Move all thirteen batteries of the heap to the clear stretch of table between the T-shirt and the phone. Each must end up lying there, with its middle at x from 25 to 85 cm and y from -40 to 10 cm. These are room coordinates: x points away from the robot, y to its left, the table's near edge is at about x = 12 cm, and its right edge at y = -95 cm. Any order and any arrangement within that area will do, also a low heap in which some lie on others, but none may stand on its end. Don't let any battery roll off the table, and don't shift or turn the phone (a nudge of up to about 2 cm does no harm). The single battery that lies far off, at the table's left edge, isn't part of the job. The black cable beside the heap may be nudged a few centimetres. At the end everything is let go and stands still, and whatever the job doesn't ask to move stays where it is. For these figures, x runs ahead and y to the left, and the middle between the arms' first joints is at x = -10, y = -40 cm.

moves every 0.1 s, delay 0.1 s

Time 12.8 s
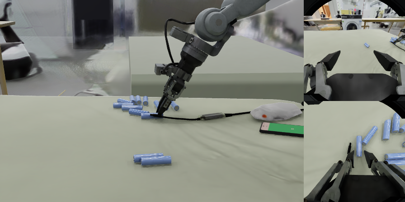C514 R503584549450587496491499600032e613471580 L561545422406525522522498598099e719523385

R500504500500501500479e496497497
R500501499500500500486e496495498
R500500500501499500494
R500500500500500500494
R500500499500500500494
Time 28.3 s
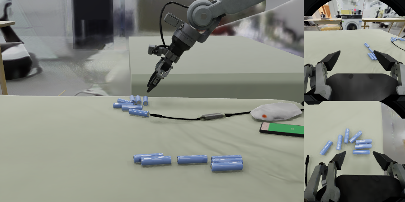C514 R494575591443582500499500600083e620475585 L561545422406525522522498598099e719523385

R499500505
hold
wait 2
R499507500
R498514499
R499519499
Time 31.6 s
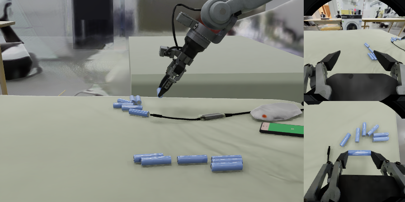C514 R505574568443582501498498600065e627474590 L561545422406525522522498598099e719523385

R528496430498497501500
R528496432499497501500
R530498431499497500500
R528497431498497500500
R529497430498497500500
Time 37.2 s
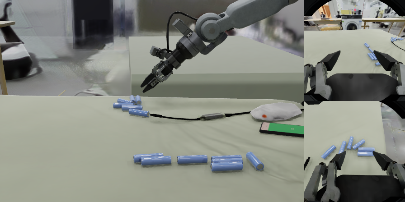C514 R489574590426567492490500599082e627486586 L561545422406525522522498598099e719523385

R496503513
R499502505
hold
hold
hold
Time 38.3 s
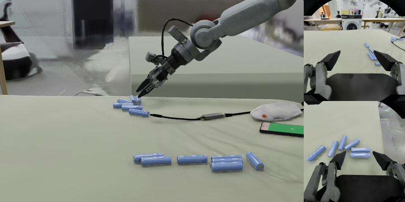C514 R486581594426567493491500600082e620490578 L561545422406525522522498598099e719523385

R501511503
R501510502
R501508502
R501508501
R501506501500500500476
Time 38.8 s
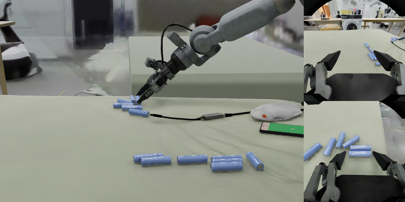C514 R485585594426567494491500600082e617492574 L561545422406525522522498598099e719523385

R501504501500500500476
R502502501501501500483
R502502500500500500494
R502502499500500500494
R501502501500501499494
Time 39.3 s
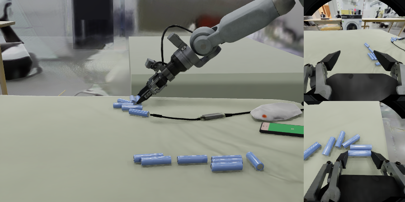C514 R485585595426567494491499600065e617493574 L561545422406525522522498598099e719523385

R501502499500500499504
R501502500
hold
hold
hold
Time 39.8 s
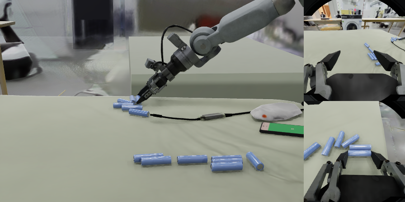C514 R485585595426567494491499600065e617493574 L561545422406525522522498598099e719523385

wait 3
R501494499
R501488499
R501476496
R500466493
R505466477
R512472464
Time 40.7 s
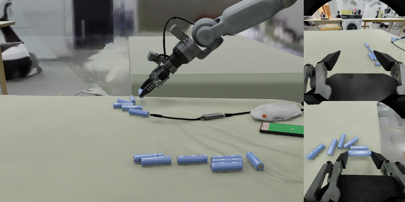C514 R488578595427568496493498600065e624488582 L561545422406525522522498598099e719523385

R522484444498497502500
R528492434498497501500
R533497428498498500500e528508512
R533495427e525511508
R533494429498498502500
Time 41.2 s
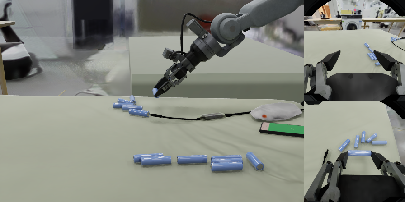C514 R502574569427568496492498600065e637487592 L561545422406525522522498598099e719523385

R534494430498498501500
R535495431
R534495431
R534496431e506521492
R535497430498498501500e505525488
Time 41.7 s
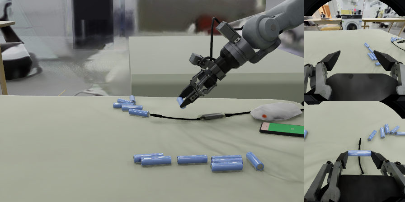C514 R520573537427568496492498600065e643492592 L561545422406525522522498598099e719523385

R534496432
R533495434
R534496432499498500500
R536497432
R535498434e500536468
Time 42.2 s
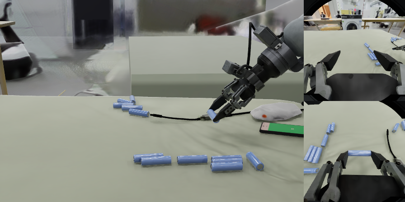C514 R538573504426567494490498600065e642506583 L561545422406525522522498598099e719523385

R535499435e502539463
R535504437
R533508439
R528516449
R522521461e510524468
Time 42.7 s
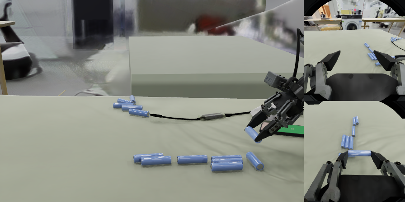C514 R555575473426567493489499599065e642522565 L561545422406525522522498598099e719523385

R512522480e513517480
R507522490
R500515499
R499511499
R497505500499499501514
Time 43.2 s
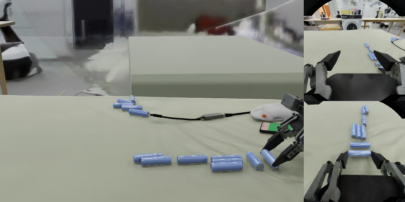C514 R561584464427567493489499599065e645529556 L561545422406525522522498598099e719523385

R498502500500499500512
R498500502500500500509
R498499501
R497499501
R497499501
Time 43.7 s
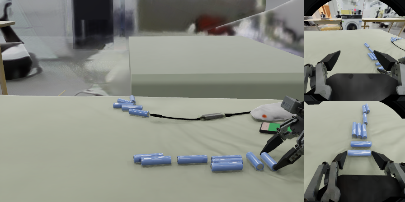C514 R561586464427567492488499599076e645529556 L561545422406525522522498598099e719523385

R498499501
R499499501
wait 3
R499493500
R499487500
R495478506500501500512
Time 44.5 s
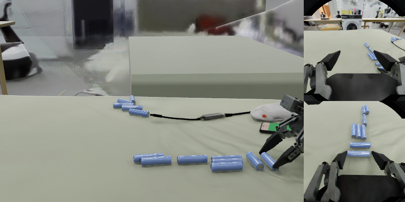C514 R560584464426567492488499599076e645528557 L561545422406525522522498598099e719523385

R491473513500501499512
R480474526500501498509
R472477535500502498500e499489518
R463486547501503497500e498485522
R461494551500503496500
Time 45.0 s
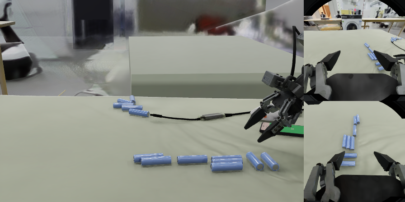C514 R552574476429570493490499599087e643524563 L561545422406525522522498598099e719523385

R457498558501504496500
R458499558501504496500
R457499558501504496500
R458500559502504496500e484471521
R457500559501504496500e481468519
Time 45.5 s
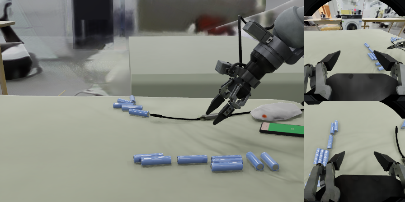C514 R532573502435576496495500600088e639513574 L561545422406525522522498598099e719523385

R458500559502503496500
R459501560502503495500
R459501559501504495500
R458501561501505495500e478473504
R459503560501504495500e474471501
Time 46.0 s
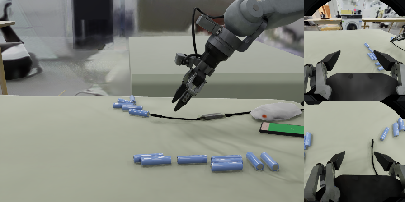C514 R511573530442581499499500600088e630500579 L561545422406525522522498598099e719523385

R460504562502504495500
R460505562501504495500
R466505551500504496500
R471504549502504496500
R482505533502502497500e476477487
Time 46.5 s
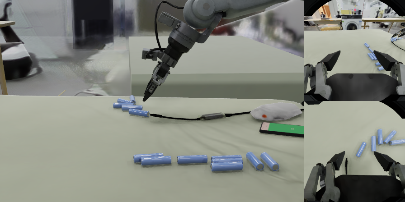C514 R491574555448585501504501600088e617488577 L561545422406525522522498598099e719523385

R489503524502502498500
R496503513
R499503504
hold
hold
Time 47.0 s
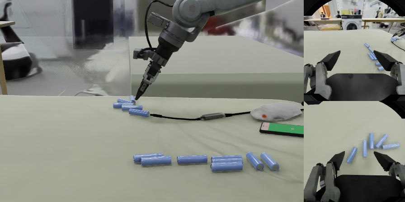C514 R487575563450587503506500600088e611483573 L561545422406525522522498598099e719523385

hold
R500508500
R499515501
R500520502
R500521503
R500518502e492497491
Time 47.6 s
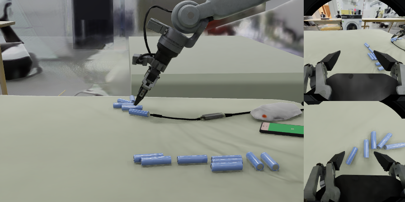C514 R486580563450586503505500600088e609484570 L561545422406525522522498598099e719523385

R500515502e492495492
R500510505
R499508503
R500505501500500500460
R501504500500500499460
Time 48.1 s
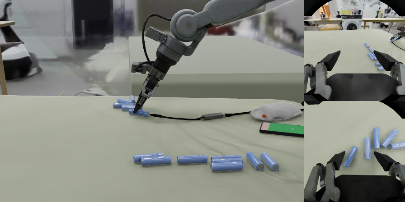C514 R485585563450587503506500600083e607484567 L561545422406525522522498598099e719523385

R501502501500500500460
R501501501501500500470
R501501500501500500481
R501502500500500500491
R501502500500500500494
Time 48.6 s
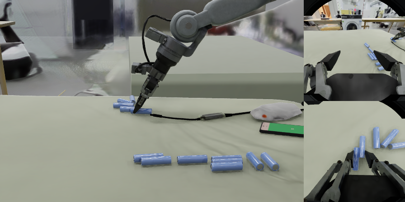C514 R485585564450587504506499600035e606484567 L561545422406525522522498598099e719523385

R501502500500500499494
R501501500500500499494
R501501500500500500505
hold
hold
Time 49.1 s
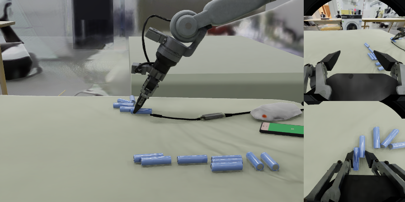C514 R485586564450587503506499600035e606484567 L561545422406525522522498598099e719523385

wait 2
R501494500
R500488500
R499477496
R497467493500499501500
R499467477499495502500e502478514
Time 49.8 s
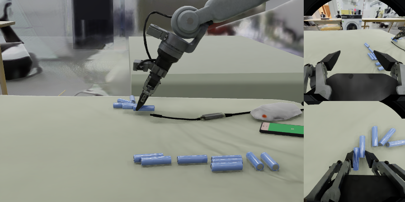C514 R487582563452588504505498600035e608482569 L561545422406525522522498598099e719523385

R502473465499493502500e501478511
R508485451501490501500
R511492440500488501500
R513495432499487501500
R512495433499487501500
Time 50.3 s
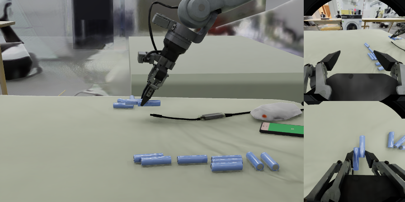C514 R492575542451587496491499600035e608476573 L561545422406525522522498598099e719523385

R512495431499486501500
R512495431500486501500e487490487
R512494432500487501500e485488484
R513494433500487501500
R513495434500487501500
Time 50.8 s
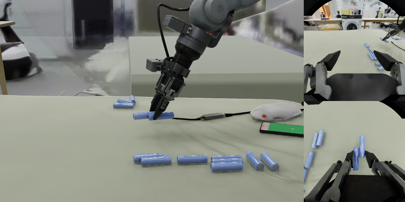C514 R500574508454587485468499595035e603474567 L561545422406525522522498598099e719523385

R513496434500487501500
R513495434500487501500
R513495434499487501500e482489471
R512500435499488501500e482490467
R511505439500488501500
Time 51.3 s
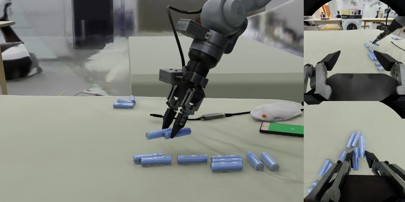C514 R508575474459587474447500585035e596473555 L561545422406525522522498598099e719523385

R508512451500490501500
R505515462500493501500
R501517479500496501500
R499516488e496501483
R496512498e496497488
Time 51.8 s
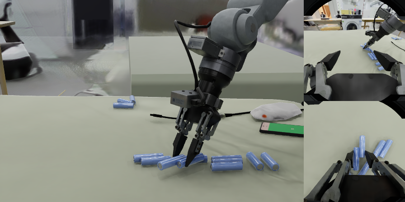C514 R513583453463587468435500576035e592476541 L561545422406525522522498598099e719523385

R496507501
R494500501500500501514
R496499501500500501512
R497498501500500501508
R497497500
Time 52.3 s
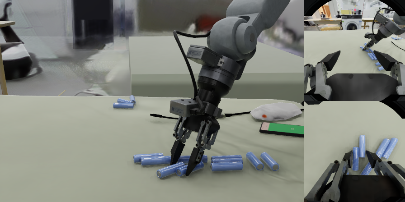C514 R513586453462587468435499576045e591476538 L561545422406525522522498598099e719523385

R497497500
R497497500
R498498500
R498498500
R499498500
hold
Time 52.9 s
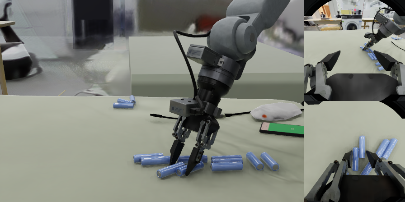C514 R513586453462587468435499576045e591476539 L561545422406525522522498598099e719523385

hold
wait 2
R500494500
R500488500
R497479508500502500540
R495474516499504501540
